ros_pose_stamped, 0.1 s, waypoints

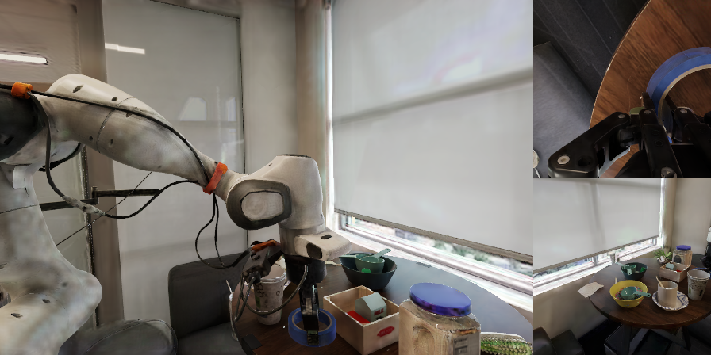R 451 -158 68, 6 -5 -100, 56 83 -1, 13. Camera 169 -554 402, 44 90 -6, 90 -44 -2
pose: {position: {x: 0.4514, y: -0.1577, z: 0.0679}, orientation: {x: 0.291, y: 0.956, z: -0.015, w: 0.035}}
gripper: {position: 0.0130}

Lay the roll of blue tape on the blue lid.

pose: {position: {x: 0.4545, y: -0.1610, z: 0.1422}, orientation: {x: 0.283, y: 0.958, z: -0.015, w: 0.033}}
gripper: {position: 0.0004}
